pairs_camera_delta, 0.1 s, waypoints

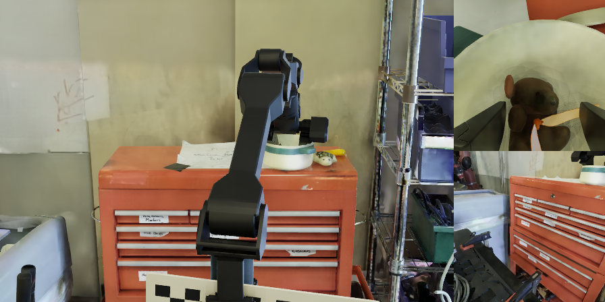R 147 -10 1378, 13 61 79, 98 6 -21, 47. Camera 386, 0 -97 -26

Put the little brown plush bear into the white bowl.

position x=+1 y=-2 z=-1 rotation rx=+0.1 ry=-0.1 rz=+0.2
